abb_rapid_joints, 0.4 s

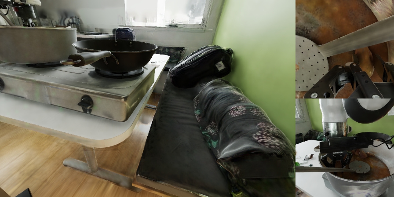R joints 32 28 14 -99 -6 129 70, 475 475 197, -2 6 -100, 39 92 4, 32. Camera 259 -478 287, 71 50 -50, 60 -80 5
MoveAbsJ [32.4,27.8,13.6,-99.3,-5.8,129.2,70.0], vmax, fine, tool0;
g_MoveTo 32.4;

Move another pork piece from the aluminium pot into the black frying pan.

MoveAbsJ [32.2,25.5,12.9,-103.3,-6.0,132.7,69.9], vmax, fine, tool0;
g_MoveTo 58.9;
